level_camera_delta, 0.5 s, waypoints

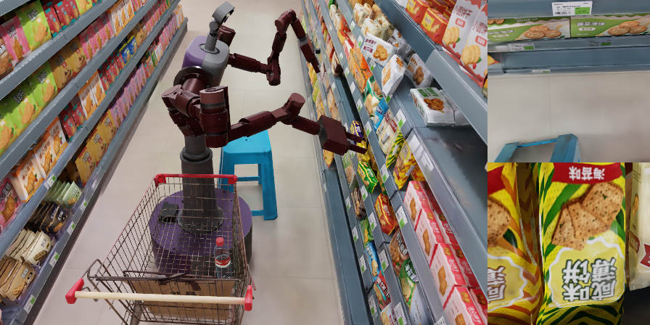R 421 821 1311, 93 38 1, 1 -4 100, 63. L 375 837 2092, 49 87 -6, -10 -2 -100, 92. Base. Head -8 34. Camera 921, 0 56 83, 100 0 0

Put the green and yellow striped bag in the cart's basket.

R513506500495496496499
